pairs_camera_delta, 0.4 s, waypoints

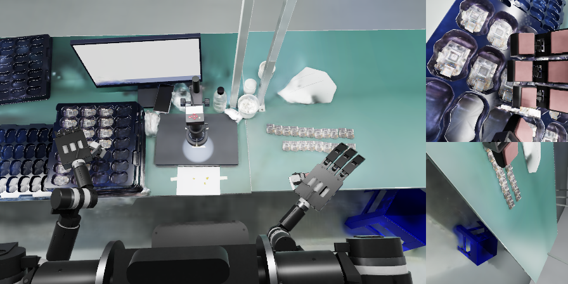R 411 124 1229, -4 -75 66, 100 -2 3, 117, tips -37 84 167, 68 210 227, 65 238 202, 64 257 170. L -529 34 1338, 42 -42 80, 91 17 -39, 8, tips -17 -99 158, -30 -109 130, -40 -124 104, -39 -143 79. Camera 1466, 1 -34 -94

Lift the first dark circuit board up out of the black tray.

R: thumb thumb_x=+0 thumb_y=+0 thumb_z=+0 index index_x=+0 index_y=+0 index_z=+0 middle middle_x=+0 middle_y=+0 middle_z=+0 ring ring_x=+0 ring_y=+0 ring_z=+0 | L: position x=+0 y=-4 z=-11 grip=-8 thumb thumb_x=+3 thumb_y=-1 thumb_z=-2 index index_x=+8 index_y=+20 index_z=-18 middle middle_x=+11 middle_y=+18 middle_z=-16 ring ring_x=+11 ring_y=+17 ring_z=-15
